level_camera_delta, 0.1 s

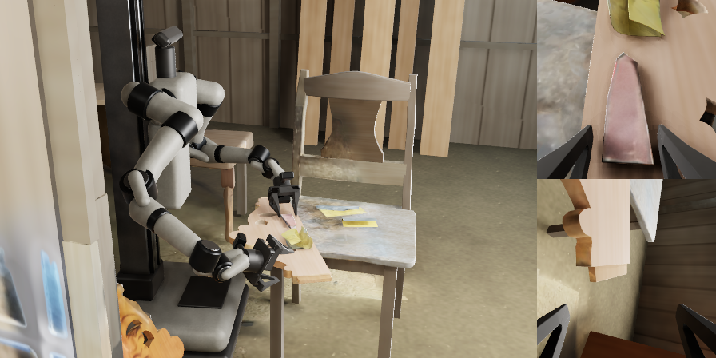R 36 748 1402, 75 40 53, 43 -90 7, 86. L 63 789 1832, 15 57 -80, -98 0 -18, 51. Camera 827, 0 34 94, 100 0 0

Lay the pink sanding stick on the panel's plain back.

R500500500500500500501 L498488513500500500501
